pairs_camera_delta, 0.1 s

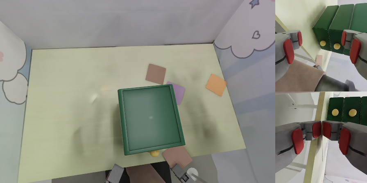R 156 325 573, -66 -68 32, -1 -41 -91, 8. L -80 290 471, 36 -64 68, 30 -61 -73, 106. Camera 629, 12 -27 -95

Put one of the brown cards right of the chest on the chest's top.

R: position x=+1 y=-4 z=-7 rotation rx=+0.0 ry=+0.1 rz=+0.2 grip=-1 | L: position x=+1 y=+3 z=+1 rotation rx=-0.5 ry=+0.1 rz=+0.0 grip=-1
